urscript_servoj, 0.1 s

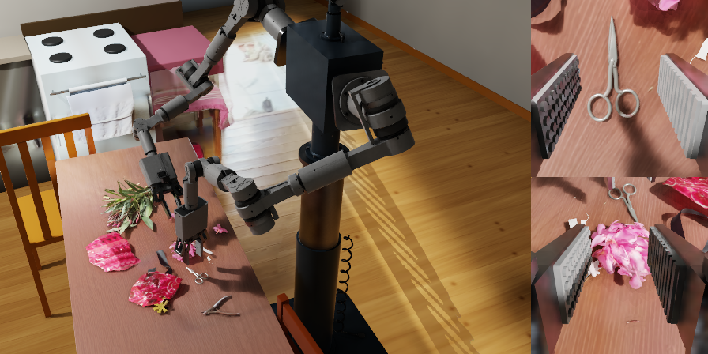R joints -70 78 74 -67 92 73 -95, 464 -110 122, -12 81 -58, 99 15 1, 32. L joints 18 95 -5 -67 -71 66 -21, 452 49 65, 3 -7 -100, -90 -44 0, 44. Torso joints 309. Base. Camera 714 1365 1261, -29 -77 -56, -93 36 0
servoj([-1.2213, 1.3541, 1.2885, -1.1640, 1.5971, 1.2710, -1.6658]) # right
rq_move(153) # right
servoj([0.3215, 1.6639, -0.0820, -1.1623, -1.2319, 1.1461, -0.3722]) # left
rq_move(115) # left
set_torso([0.309])
set_base([0.000, 0.000, 0.0000])

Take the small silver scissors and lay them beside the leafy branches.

servoj([0.3276, 1.6635, -0.0786, -1.1600, -1.2295, 1.1399, -0.3693]) # left
rq_move(111) # left
set_base([0.000, 0.000, 0.0001])
